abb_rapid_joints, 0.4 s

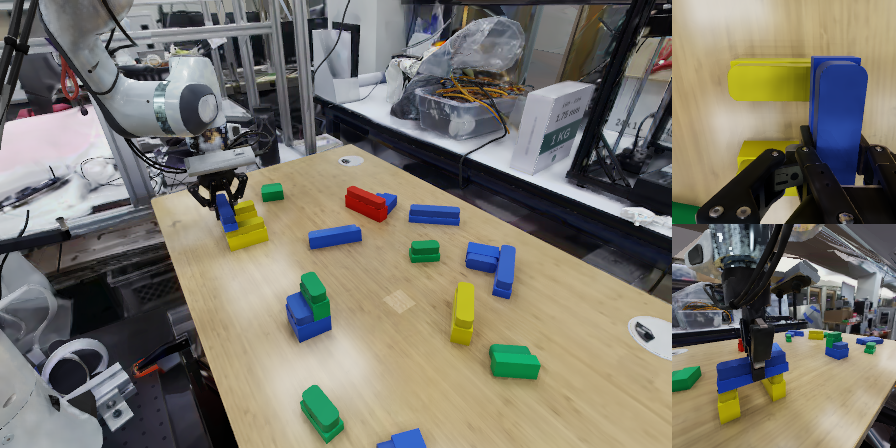R joints 23 18 21 -131 -10 147 -32, 373 372 78, -3 0 -100, -99 12 3, 31. Camera 224 -384 508, 44 71 -56, 83 -55 -5
MoveAbsJ [23.2,17.5,20.7,-131.0,-9.9,147.0,-32.3], vmax, fine, tool0;
g_MoveTo 31.4;

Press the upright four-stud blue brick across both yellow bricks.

MoveAbsJ [24.5,17.9,19.6,-130.7,-11.5,148.3,-30.8], vmax, fine, tool0;
g_MoveTo 0.0;
